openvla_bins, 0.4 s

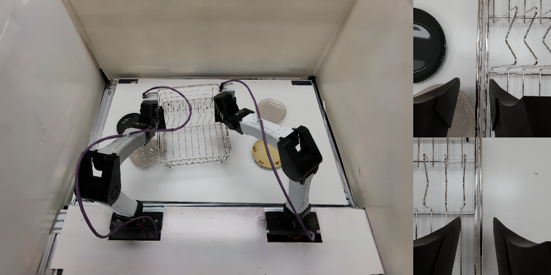R 77 -108 1023, -8 -38 92, 99 -9 4, 40. L -225 -66 1019, -8 -34 94, 99 -10 5, 40. Camera 952, -1 -51 -86

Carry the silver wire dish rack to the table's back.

128 128 128 127 128 128 0 128 128 128 128 128 128 0
